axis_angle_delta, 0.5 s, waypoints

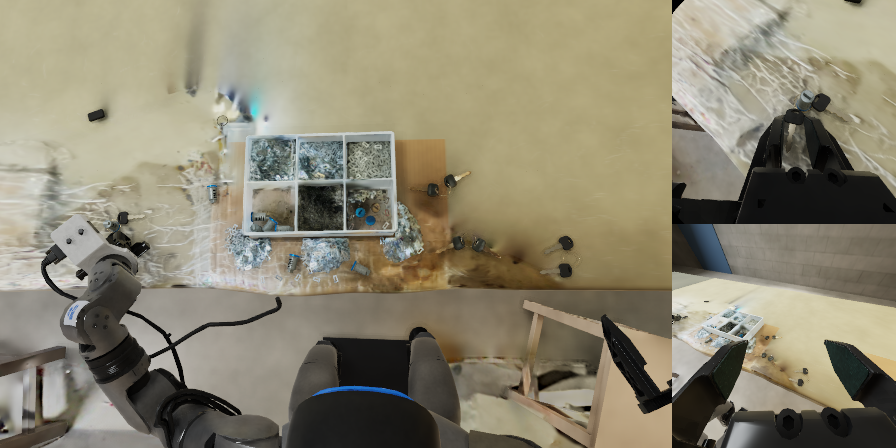R 166 -269 244, 88 40 -27, 41 -91 -1, 82. L 275 414 11, 53 46 -71, 65 -76 0, 21. Camera 150 6 701, 21 6 -97, 1 -100 -6

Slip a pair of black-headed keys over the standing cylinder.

right position: 0.8 2.9 -1.6; rotation: -0.19 -0.38 0.90 11.5; gripper: 3.4
left position: 0.0 0.0 0.0; rotation: 0.95 -0.22 -0.24 0.1; gripper: 3.6
